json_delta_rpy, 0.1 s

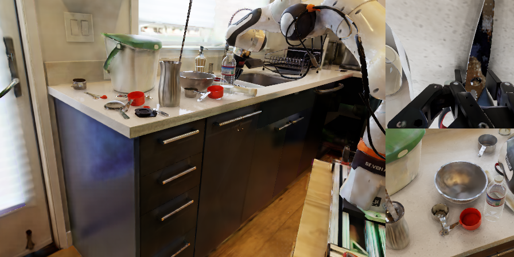R 643 -543 14, 30 -8 -95, 19 98 -3, 33. Camera 137 754 273, 45 -82 -35, -86 -50 7

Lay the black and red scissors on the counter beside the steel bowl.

{"arm": {"rotation": {"roll": 0.1, "pitch": 0.1, "yaw": 0.0}, "grip": 0.64}}
